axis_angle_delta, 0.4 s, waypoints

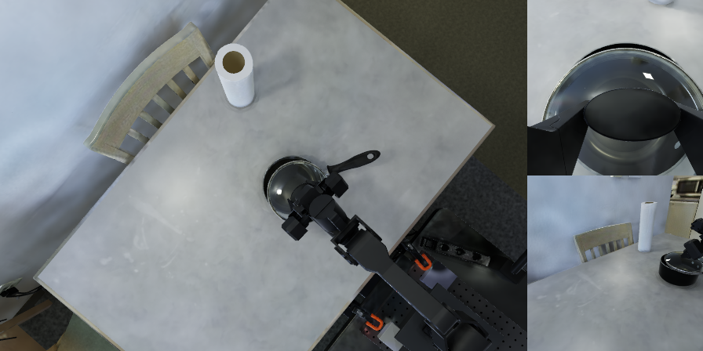R 549 -46 127, 65 -5 -76, -8 -100 -1, 59. Camera 633 -2 1054, 2 -2 -100, -78 -63 0

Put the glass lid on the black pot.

position: 0.0 -0.2 -0.3; rotation: -0.06 0.41 -0.91 0.8; gripper: 8.1
